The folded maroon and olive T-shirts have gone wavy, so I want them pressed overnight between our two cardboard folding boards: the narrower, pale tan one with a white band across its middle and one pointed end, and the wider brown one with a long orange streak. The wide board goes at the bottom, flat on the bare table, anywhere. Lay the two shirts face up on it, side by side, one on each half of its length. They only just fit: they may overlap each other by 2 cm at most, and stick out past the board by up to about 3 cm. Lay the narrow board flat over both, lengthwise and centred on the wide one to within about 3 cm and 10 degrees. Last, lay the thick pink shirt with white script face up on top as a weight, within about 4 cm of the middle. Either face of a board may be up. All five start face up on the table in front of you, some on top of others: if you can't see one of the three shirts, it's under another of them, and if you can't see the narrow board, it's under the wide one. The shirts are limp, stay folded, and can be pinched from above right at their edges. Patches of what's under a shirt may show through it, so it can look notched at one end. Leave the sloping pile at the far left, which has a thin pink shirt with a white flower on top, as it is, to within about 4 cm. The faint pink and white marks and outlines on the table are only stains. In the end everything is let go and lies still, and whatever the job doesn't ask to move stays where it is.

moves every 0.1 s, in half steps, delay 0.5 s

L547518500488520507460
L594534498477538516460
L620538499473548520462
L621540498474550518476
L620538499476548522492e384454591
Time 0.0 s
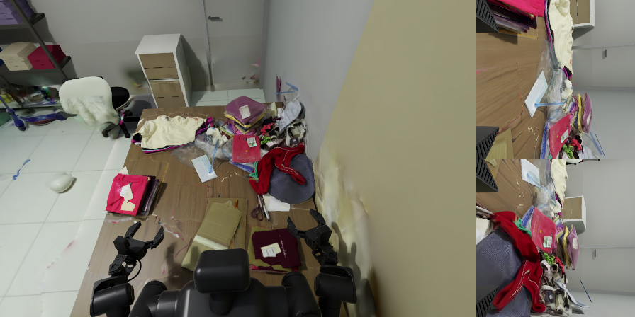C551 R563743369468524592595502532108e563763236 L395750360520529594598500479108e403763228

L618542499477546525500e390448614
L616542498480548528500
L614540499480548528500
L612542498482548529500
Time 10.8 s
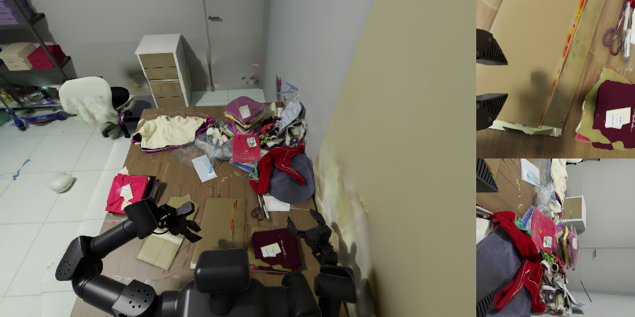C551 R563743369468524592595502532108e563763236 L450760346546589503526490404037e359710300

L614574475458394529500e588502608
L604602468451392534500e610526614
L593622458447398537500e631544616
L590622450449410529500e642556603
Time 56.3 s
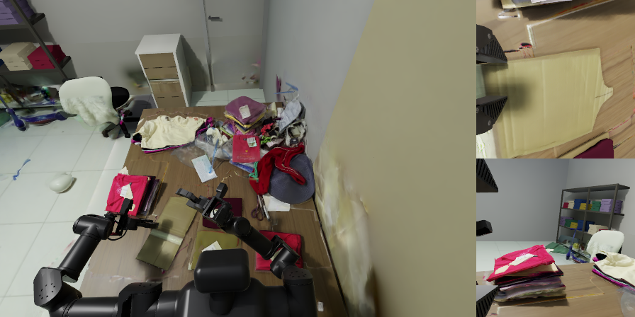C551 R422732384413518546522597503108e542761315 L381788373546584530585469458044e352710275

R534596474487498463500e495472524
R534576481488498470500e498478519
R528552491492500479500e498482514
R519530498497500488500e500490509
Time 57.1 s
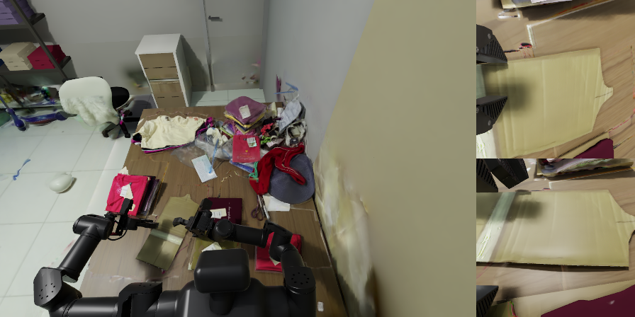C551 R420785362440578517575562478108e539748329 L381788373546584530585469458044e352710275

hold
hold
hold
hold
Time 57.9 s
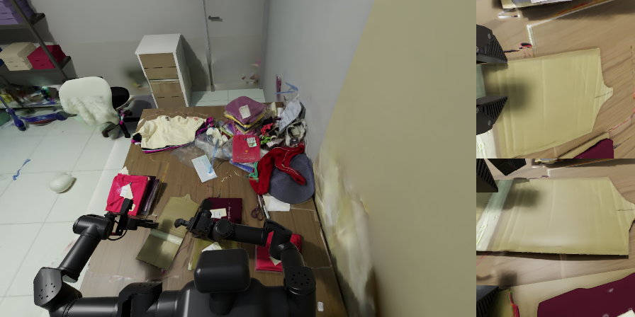C551 R422788362443581516577559477108e539747330 L381788373546584530585469458044e352710275

R500506500500502500460 L500504500
R500510500500502500460 L502510501
R498510499500502500460 L502510501
R498512499500502500460 L501514498
R496512498500502500472e501490507 L498514499500498500500
R497510496500500500482e504486511 L499514497
R501508503500500500491 L501514498
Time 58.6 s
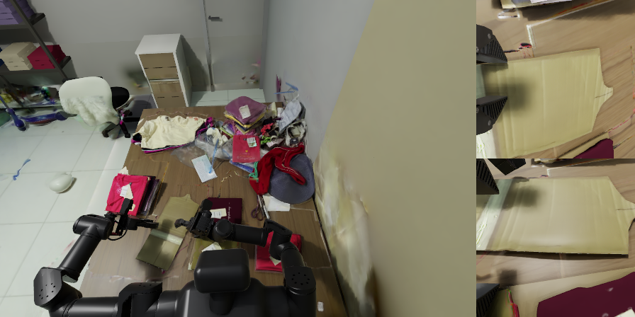C551 R422788362444581517578559477097e539747330 L381789373546584531585469457044e352710276

R501510503 L501514498
R499510502 L499512497
R499510497 L499512497
R499512497 L498514499
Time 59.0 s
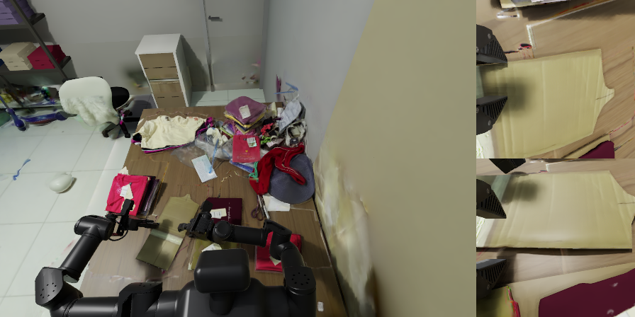C551 R422791362444581517577559476050e539747330 L381791373546583531585469458044e352711276

R499510497e501490507 L499514497
R498512499e503490508 L499514497
R500500500 L500500500
R500500500 L500500500
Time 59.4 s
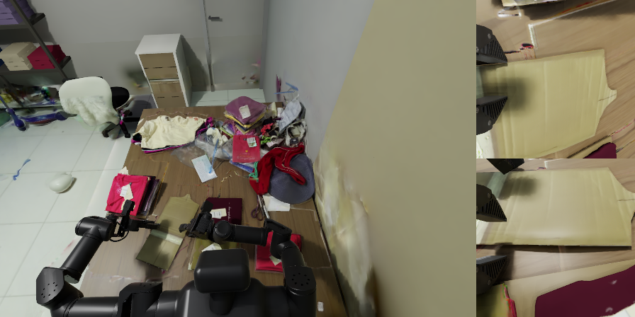C551 R422793362444581517577558476045e540746331 L381792373546583531585469458044e352712276

hold
hold
R500504500 L500502500
R500506500 L500504500
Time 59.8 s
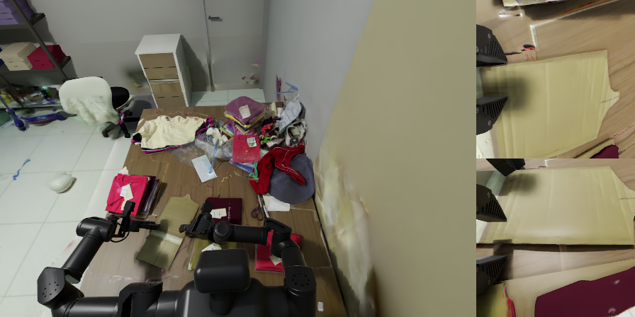C551 R422794362444581517577559476045e540745332 L381794373546583531585469458044e352712276

R500504500
hold
R500504500
R500504500
R500504500
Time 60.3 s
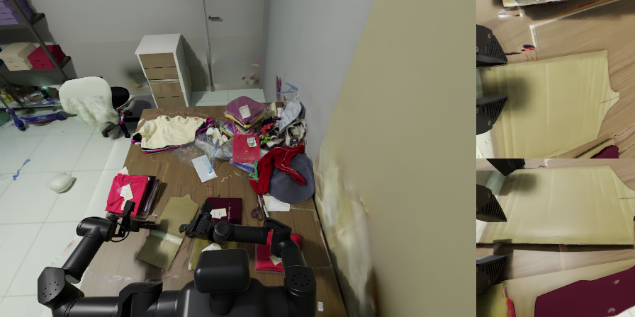C551 R422794362444581517577559476044e540744332 L381794373546583531585469458044e352712276

R501504498
R501504498
R501504498
R496504500 L505502498
R488504503 L513502495
R482504505 L520502492
R483504503 L523502489
R487504500 L520500492
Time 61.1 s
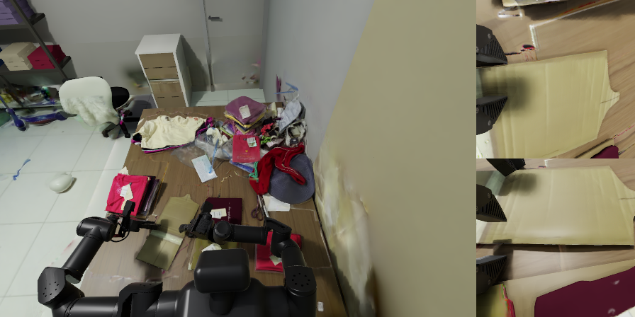C551 R422794362444581517577559476044e540744332 L381794373546583531585469458044e352713276

R489502499 L520500492
R492498498e497484512 L522494491
R493492497e498482513 L526488488
R492480498 L528476491498504495500
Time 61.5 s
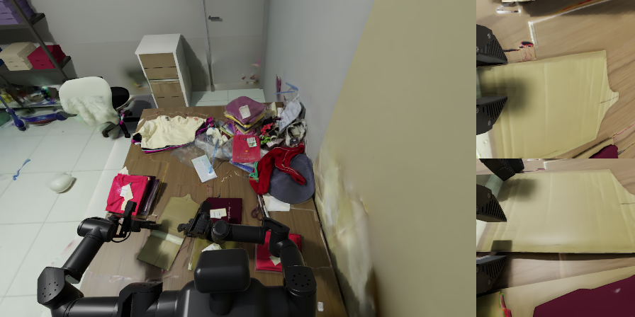C551 R419794363444581517577559476044e537744332 L383794373545583532586470458044e352712276

R489470499 L529468494499504493500
R484454501 L529456496501504494500
R479442501502498505500 L528452493501504494500
R479438503504498506500 L529452494501504494500
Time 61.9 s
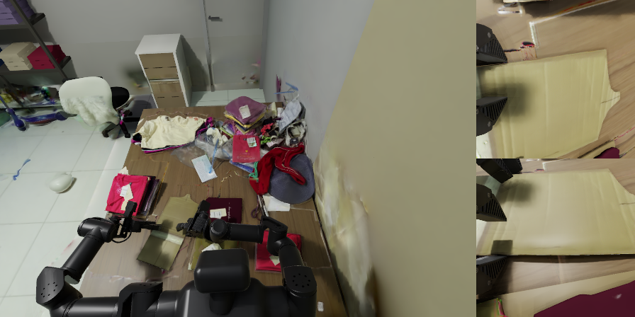C551 R418794364444581517577558475045e536743333 L382795373543584532587472459046e352711275

R479440503504500506500 L532454493499504493500
R481456502504500506500e494476513 L532470493499504493500
R481470502504498506500e497480512 L534484494499504493500
R481480502504498506500 L536494490497506492500
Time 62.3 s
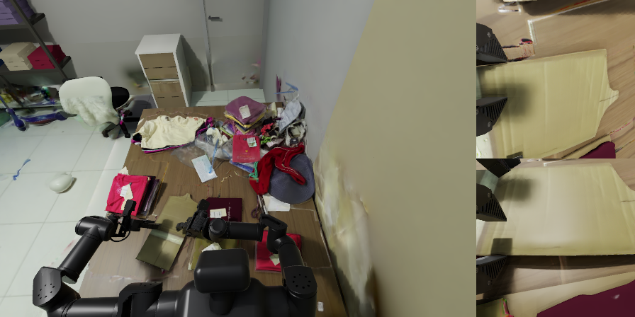C551 R418791363446583516579556475046e535740334 L383789372543584532587472459046e352708274

R480480504502498505500 L538494489497506492500
R481482502502498505500 L537494491498506490500
R481478502504498506500 L537494491498506490500
R484478501504500506500 L538494489498506490500
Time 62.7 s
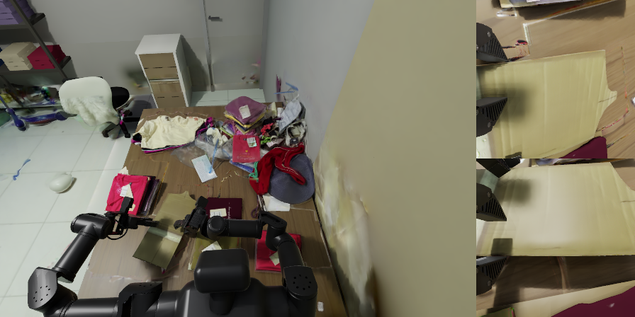C551 R417785363446583516579556474046e534737336 L382783373542585533587473460047e351706274

R484478501504500506500 L537494491498504490500
R482480500504498506500 L538494489498504490500
R482480500504498506500 L538494489498506490500
R482480500504498506500 L538496489498506490500
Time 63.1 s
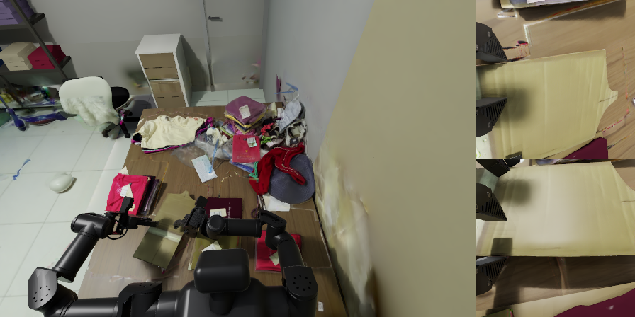C551 R417785364446583516579556475047e534736337 L382783373541585533588473460047e351706274

R482480500504498506500 L538496489498506490500
R482480500504498506500 L538496489498506490500
R482480500504498506500 L538496489497506492500
R482480500504498506500 L538496489497506492507
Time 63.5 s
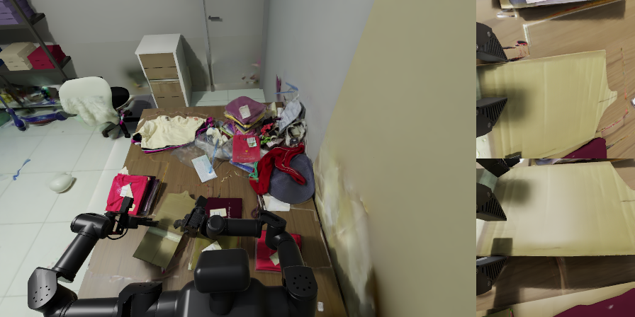C551 R417785364446583516579556474047e534736337 L382783373541585533588473460048e351705274

R484478501503498508500 L538494489498506490500
R484478501503498508500 L537494491498506490500
R484478501504498506500 L538494489498506490500
R482480500504498506500 L538496489498506490500
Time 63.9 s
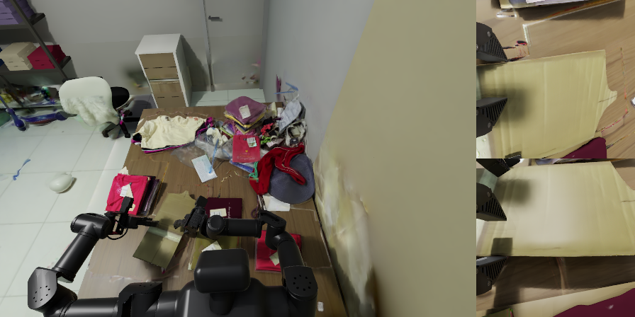C551 R417785364447583516579556474047e534736337 L382783373541585533588473460048e351705274

R482480500504500506500 L538496489498506490500
R482480500504500506500 L536496489497506492500
R482480500504498506500 L536496489497506492500
R482480500504498506500 L536496489498506490500
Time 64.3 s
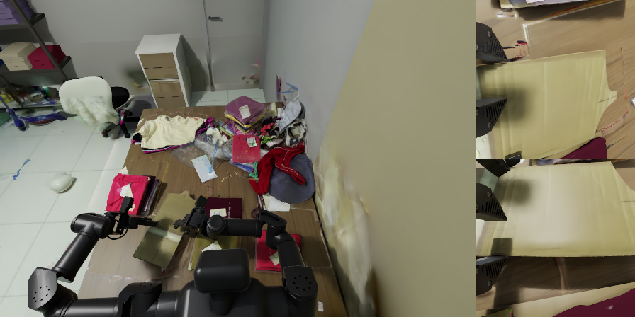C551 R417785364446583516579556475047e534736337 L382783373541585533588473460048e351706274

R482480500504498506500 L538496489498506490500
R482480500503498508500 L536496489497506492500
R482480500503498508500 L536496489497506492500
R484478501504498506500 L538494489498506490500
R484478501502498505500 L540494490498506490500
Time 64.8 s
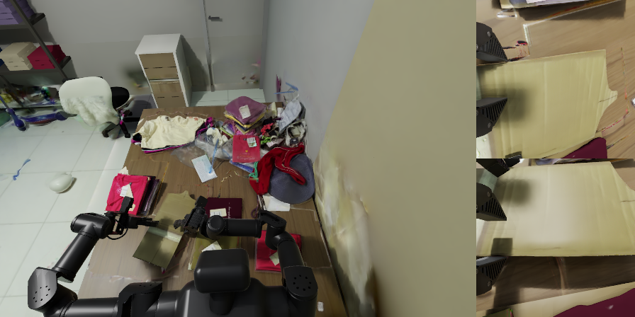C551 R417785364446583516579556474047e534736337 L382783373541585533588473460048e351706274

R484478501502500505500 L538496489498506490500
R484480501504500506500 L538496489498506490500
R484480501504498506500 L538496489498506490500
R483480499504498506500 L539496488498506490500
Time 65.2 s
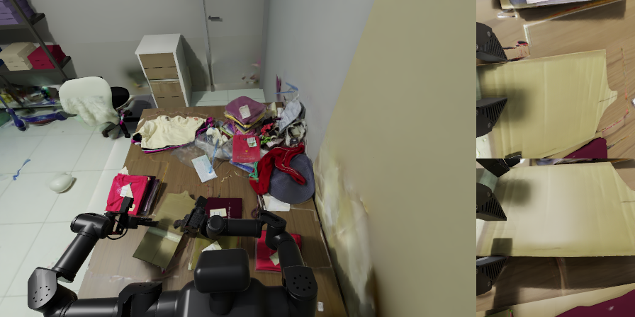C551 R417785364446583516579556475047e534736337 L382783373541585533588473460048e351705274

R484480501503498508500 L539496488498506490500
R484480501503498508500 L537496487497506492500
R484480501504498506500 L539496488495506491500
R482480500504500506500 L538496489495506491500
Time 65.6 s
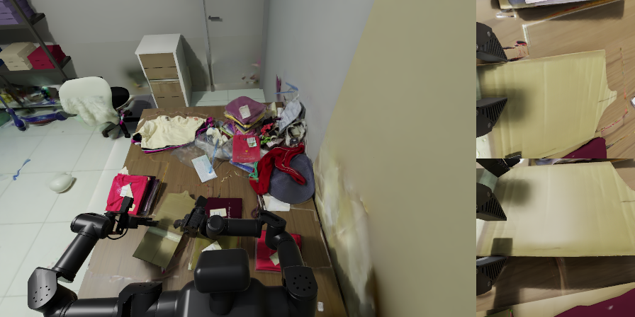C551 R417785364446583516579556474047e534736337 L382783373541585534588473460048e351705274

R482480500504500506500 L537494491498506490500
R483478499504498506500 L538494489499506488500
R483478499502498505500 L536496489498506490500
R483480499502498505500 L537496487496504489500
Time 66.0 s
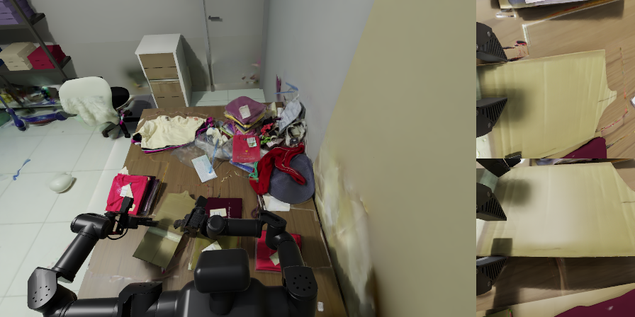C551 R417785364446583516579556475047e534736337 L382783373541585533588474460048e351705273

R483480499503498508500 L538496489496504489500
R484478501503498508500 L538496489498506490500
R484478501504498506500 L538496489498506490500
R484478501504498506500 L536496489498506490500
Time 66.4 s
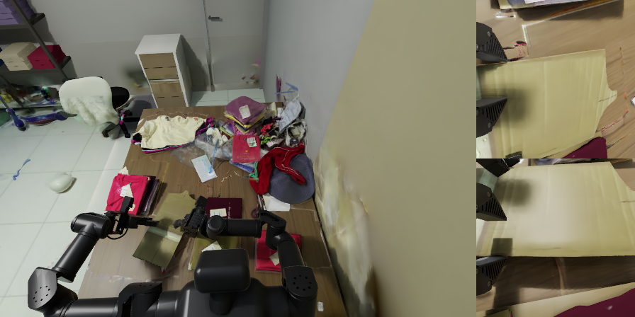C551 R417785364446583517579556475047e534736337 L382783373541585534588474460048e351706274

R482480500504498506500 L536496489498506490500
R482480500504498506500 L536496489498506490500
R482480500504498506500 L536496489495506491500
R482480500504498506500 L537496487495506491500
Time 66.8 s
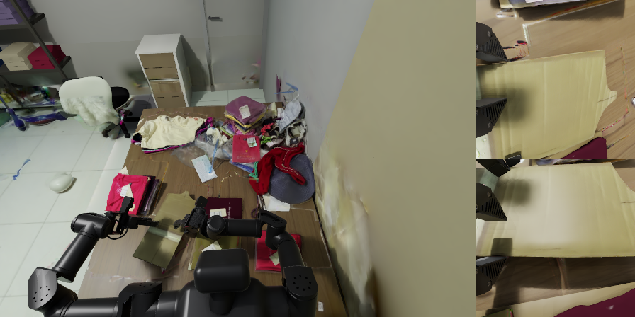C551 R417785364446583516579556475047e534736337 L382783373541585533588474460048e351706274

R484478501504498506500 L537494491498504490500
R484478501504500506500 L537494491498504490500
R484478501504500506500 L536496489498506490500
R482480500504498506500 L536496489498506490500
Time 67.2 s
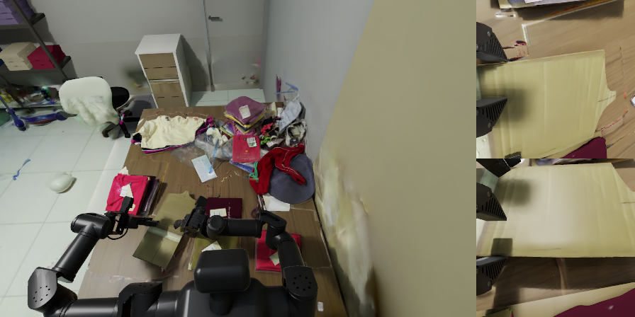C551 R417785364446583516579556475047e534736337 L382783373541585533588474460048e351705274

R482480500502498505500 L536496489498506490500
R494478499502498505500 L546494487498504490500
R503472499503496504500 L556490485498504490500
R518468500502494501500 L574488480497504492500
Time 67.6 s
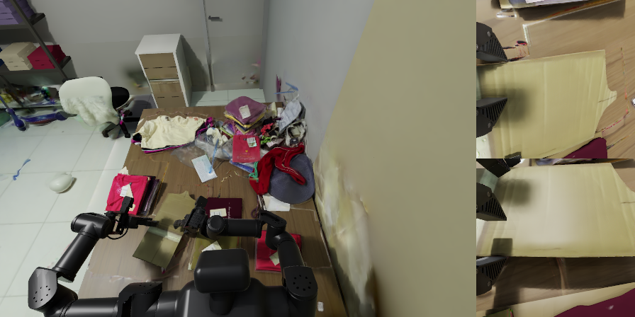C551 R417785364446583516579556475047e534736337 L382783373541585533588473460048e351706274

R529464499500494500500 L584486478497502492500
R543466498501492498500 L599486474498500490500
R552470498502492496500e550474515 L607488471498500490500
R531476499503494499500e536476513 L588492473496504489500
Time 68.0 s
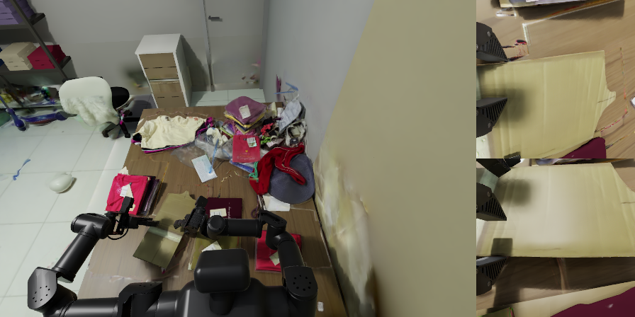C551 R418784364447583516579556475047e535736337 L383782373541585534588473461048e351705273

R533480500503494499500 L589494471496504489500
R546486497502492496500 L602494471496500489500
R552488498502492496500 L610494468498500490500
R549486499502492496500 L609494467498500490500
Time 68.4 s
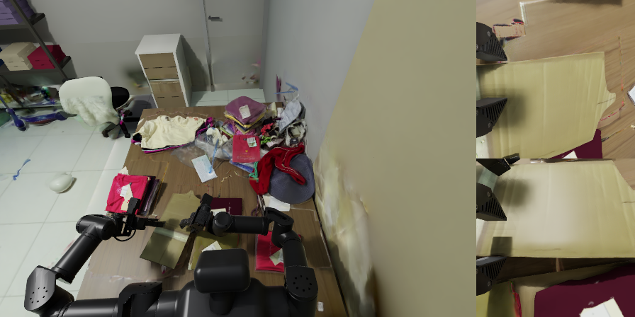C551 R428782363451586512583551477047e542734338 L393781371539585536590474464048e351703272

R552486498502490496500 L612496465495502491500
R549484499502490496500 L609496466495502491500
R552486498502492496500 L612492465496502489500
R552486498502492496500 L612492465497500488500
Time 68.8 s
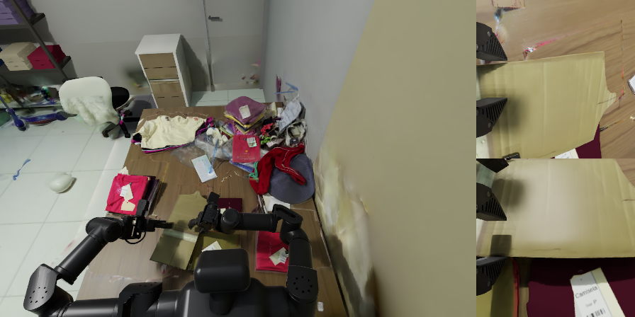C551 R440782362456589510587546479047e551730340 L404781369538585537591474468048e351702272

R550488497502492496500e543468498 L613494463497502488500
R549488499502492496500e542466500 L611494462496502489500
R549488499502490496500 L612492460496502489500
R546490497502492496500 L607492460496502489500
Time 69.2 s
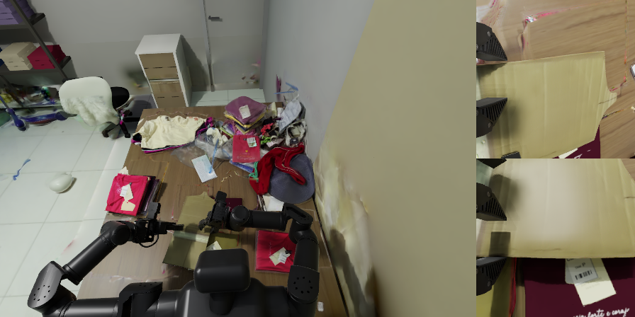C551 R453783362462592507591539484047e560728339 L418781366535585539593474473048e351706273

R519488498502494501507 L581492465496504489500e512548512
R508494497501494503500 L569498466496506489500e512544508
R508500497501494503500 L568504468496506489500
R510504498501496503500 L570504469496506489500
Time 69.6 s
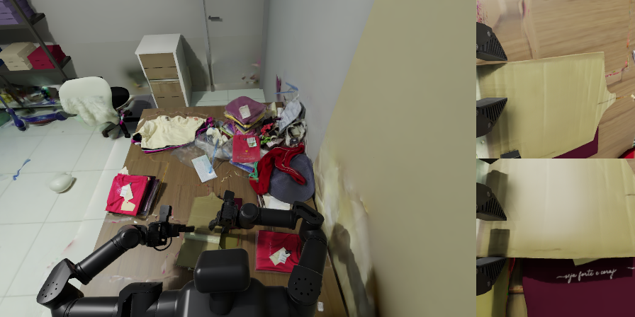C551 R467784361468595504594532487047e569723338 L432782364533585541594474477048e352713276

R501500498501496503500 L559500468498506490500
R493500497502496505500 L551502471498506490500
R488502497502496505500e504490502 L547504471497508492500
R486502496502496505500e501490503 L544504472497508492500
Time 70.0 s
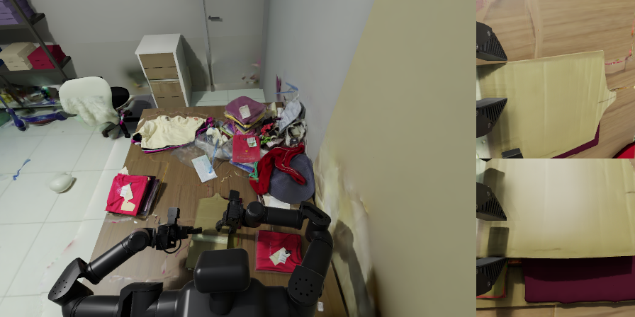C551 R476785361472596502596528490048e575722336 L441783362532585542594474480048e355722279

R486498498502496505500 L542502476497506492500
R485498499502498505500 L542502476496506489500
R485498499501498507500 L541502475498506490500
R483498499501496507500 L540502477497508492500
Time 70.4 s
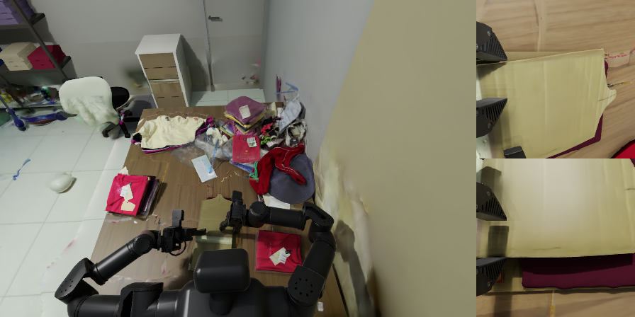C551 R480788361475597502596525491048e577721335 L445785361532585543595473481048e356726280

R481494498501496507500 L540496477497508492500
R477490498503498508500 L534492479497506492500
R475488497503498508500 L532490480498506490500
R476488495501498507500 L532490480498508490500
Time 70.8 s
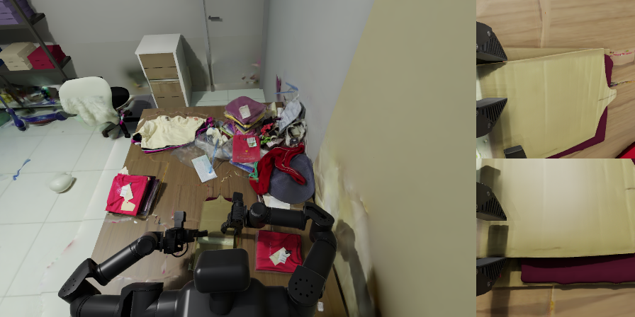C551 R482790361476597502597524492048e578720335 L446788360532585543595473482048e357729280

R476488495501496507500 L532490480497508492500
R476488495501496507500 L532490480497506492500
R475488497501496507500 L532490480497506492500
R475488497501498507500 L532490480498506490500
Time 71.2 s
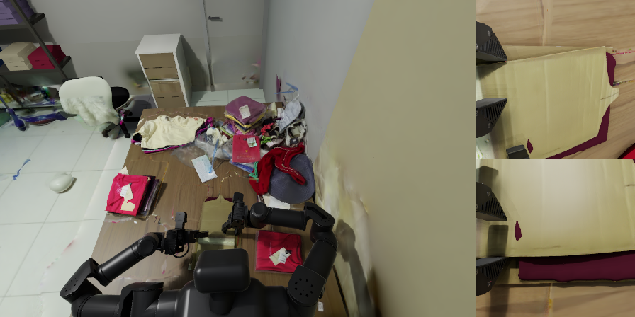C551 R483791361476597502597524492048e578721335 L447789360532585542595473482049e357730280

R476486495501498507500 L532490480498506490500
R476486495501498507500 L532490480497508492500
R474486494501496507500 L532488480497508492500
R476488495501496507500 L531488482497506492500
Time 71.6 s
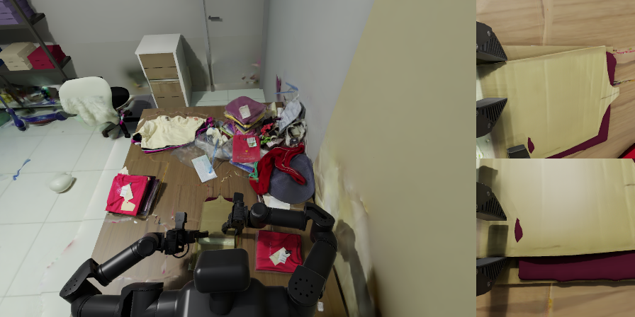C551 R483792361476597502597524492048e578721335 L447789360532585542595473481049e357729280

R476488495501496507500 L531490482498506490500
R476486495501496507500 L531490482498506490500
R474486494501496507500 L531490482497506492500
R474486494501496507500 L531488482497506492500
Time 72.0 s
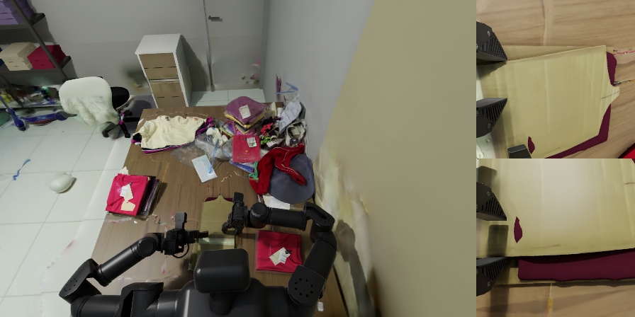C551 R483792361476597502597524491048e578721335 L447789360532585542595473481049e357729280

R476486495501498507500 L531488482497506492500
R476486495501498507500 L533490482497506492500
R476486495501496507500 L533490482498506490500
R476488495501496507500 L532490480498506490500
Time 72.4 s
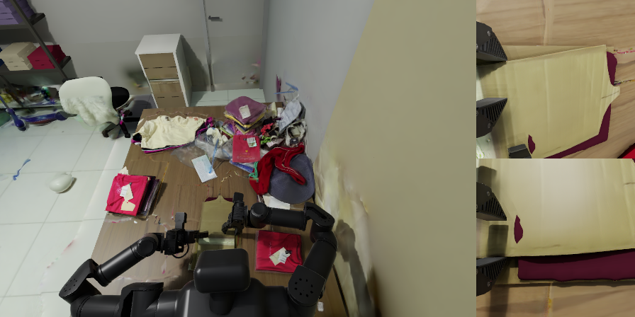C551 R483792361476597502597524492048e578721335 L447789360533585542594473481049e357729280

R476486495501496507500 L531490482498508490500
R476486495501496507500 L531488482497508492500
R476486495501496507500 L531488482497506492500
R476486495503498508500 L531490482497506492500
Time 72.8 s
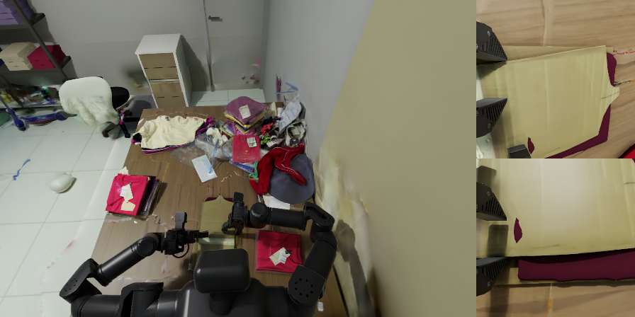C551 R483792361476597502597524491048e578721335 L447789360532585542595473482049e357729280

R476486495501498507500 L531490482497506492500
R476488495501496507500 L533490482498506490500
R476488495501496507500 L531490482498506490500
R475486497501496507500 L531490482497506492500
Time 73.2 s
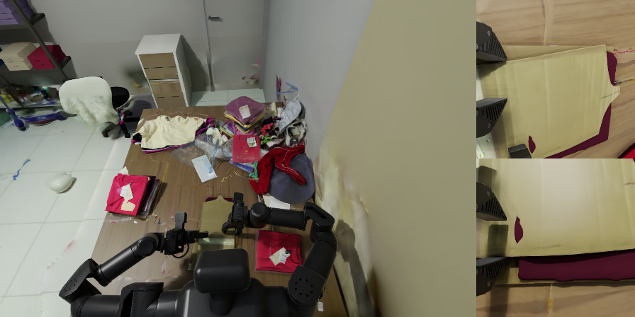C551 R483792361476597502597524492048e578721335 L447789360533585542594473481049e357729280

R475486497501496507500 L531490482497506492500
R475486497501498507500 L531490482497506492500
R476486495503498508500 L531490482498506490500
R474486494503496508500 L531490482498506490500
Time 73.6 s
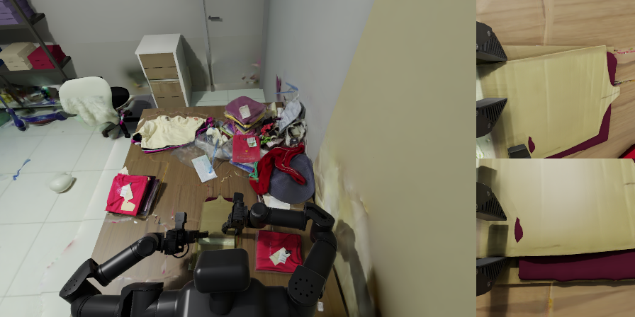C551 R483792361476597502597524492048e578721335 L447789360533585542594473481049e357729280

R474488494501496507500 L531490482497508492500
R474488494501496507500 L531488482499508493500
R476488495501496507500 L532490484497506492500
R476488495501496507500 L531490482497506492500
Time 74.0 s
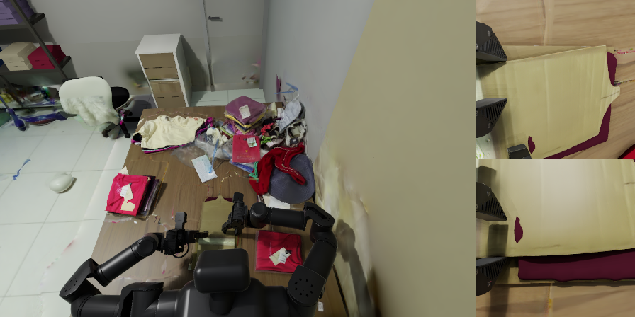C551 R483792361476597502597524491048e578721335 L447789360532585542594473482049e357729280

R476486495501496507500 L531490482498506490500
R474486494500498509500 L531490482498506490500
R474486494500498509500 L531490482497506492500
R476486495501498507500 L531488482497506492500
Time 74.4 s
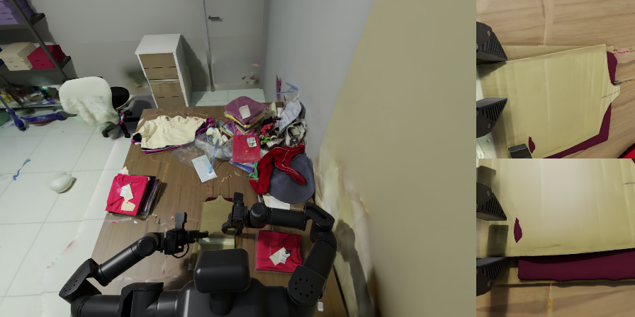C551 R483792361476597502597524492048e578721335 L447789360532585542594473481049e357729280

R476486495501496507500 L531488482497506492500
R476488495501496507500 L531490482498506490500
R476488495501496507500 L533490482498506490500
R476486495501498507500 L531490482499506493500
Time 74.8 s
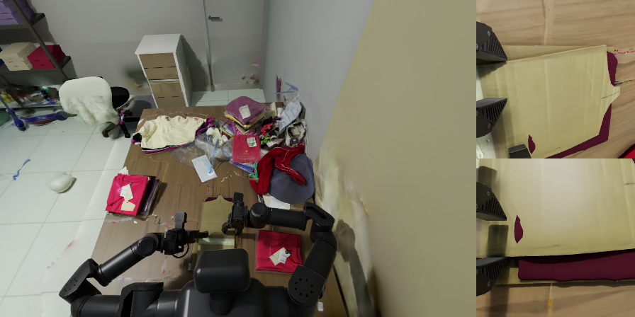C551 R483792361476597502597524492048e578721335 L447789360533585542594473481049e357729280

R476486495501496507500 L531488482499508493500
R476486495501496507500 L531488482497508492500
R476486495501496507500 L533490482498506490500
R475486497501498507500 L532490484498506490500
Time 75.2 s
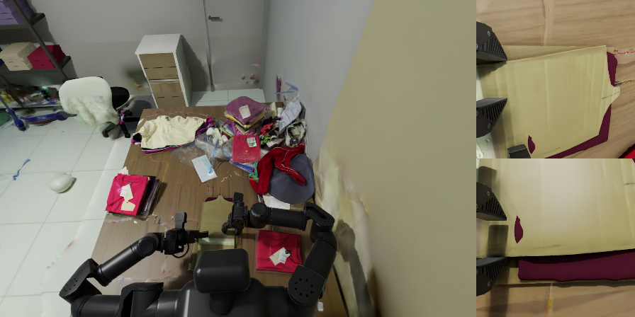C551 R483792361476597502597524492048e578721335 L447789360533585542594473482049e357729280

R475486497501498507500 L531490482497506492500
R475486497501498507500 L531488482497506492500
R476486495503496508500 L531490482497506492500
R476486495503496508500 L531490482498506490500
